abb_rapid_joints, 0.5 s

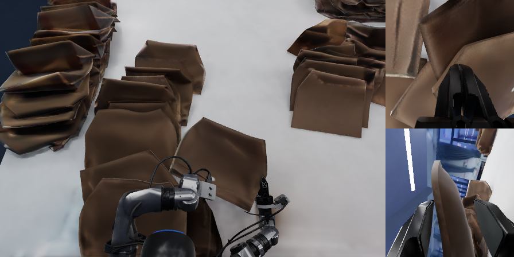R joints -30 -17 -66 40 52 51 56, 331 -310 138, 93 7 36, 37 -10 -92, 43. L joints -122 19 -84 5 -37 82 -66, 255 -26 186, 6 3 -100, -99 10 -6, 0. Camera 48 -31 1028, 49 -1 -87, 2 -100 2
T_ROB_R: MoveAbsJ [-30.2,-17.0,-65.6,40.1,51.8,51.3,56.0], vmax, fine, tool0;
T_ROB_R: g_MoveTo 43.0;
T_ROB_L: MoveAbsJ [-122.5,19.1,-84.4,5.5,-36.8,82.3,-66.1], vmax, fine, tool0;
T_ROB_L: g_MoveTo 0.0;

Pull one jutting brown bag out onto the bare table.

T_ROB_R: g_MoveTo 13.6;
T_ROB_L: MoveAbsJ [-120.6,14.2,-82.9,2.7,-45.3,85.2,-57.4], vmax, fine, tool0;
